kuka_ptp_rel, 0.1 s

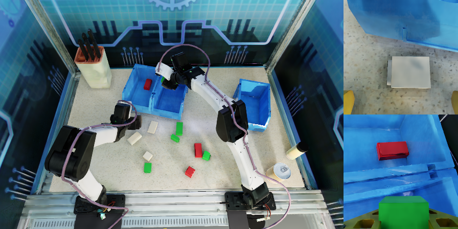R joints 30 142 132 -37 -10 -38, 548 34 134, 50 49 -71, 85 -42 31, 31. L joints -16 98 40 9 -9 -11, 387 222 33, 66 -2 -75, -4 -100 0, 84. Camera -118 22 918, 51 -2 -86, -2 -100 1

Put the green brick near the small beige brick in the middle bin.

R: PTP_REL {A1 0.06, A2 0.80, A3 -1.16, A4 1.76, A5 0.06, A6 0.10}
R: GRIP(0.0)
L: PTP_REL {A1 0.26, A2 1.46, A3 0.84, A4 0.39, A5 0.22, A6 0.18}
L: GRIP(85.2)
